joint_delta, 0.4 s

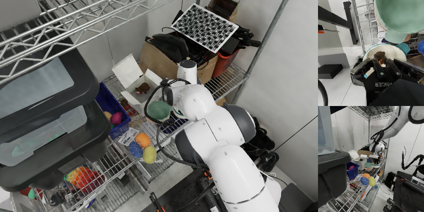R joints -1 60 -25 -83 27 132 58, 638 -247 25, -8 0 -100, 100 -5 -8, 27. Camera 181 236 1098, 44 -30 -85, -56 -83 1

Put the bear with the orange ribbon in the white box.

R507470493482492488502479
